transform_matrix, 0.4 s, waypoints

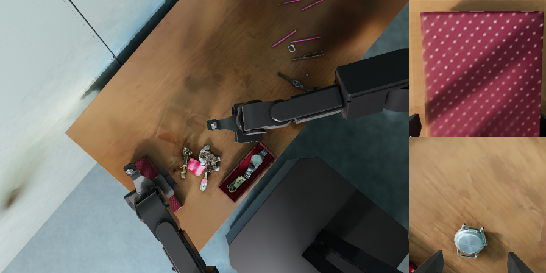R 477 -98 39, 5 6 -100, 73 -69 0, 49. L 566 195 16, 33 -8 -94, -23 -97 1, 86. Camera 482 59 981, 6 -7 -100, -76 -65 0
right matrix: 0.686 0.725 0.055 0.477 0.723 -0.689 0.055 -0.098 0.078 0.002 -0.997 0.039; gripper: 0.049
left matrix: 0.917 -0.231 0.325 0.566 -0.215 -0.973 -0.085 0.195 0.336 0.008 -0.942 0.016; gripper: 0.086

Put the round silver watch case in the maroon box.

right matrix: 0.687 0.725 0.054 0.476 0.723 -0.689 0.051 -0.095 0.074 0.004 -0.997 0.013; gripper: 0.050
left gripper: 0.087
